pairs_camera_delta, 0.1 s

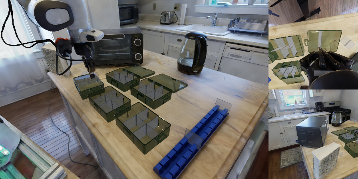R -202 -67 668, 6 80 59, -53 -48 70, 2. Camera 384, -4 -84 -54

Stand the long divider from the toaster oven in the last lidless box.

position x=+0 y=+2 z=+2 rotation rx=-0.2 ry=-0.6 rz=+0.1 grip=-2
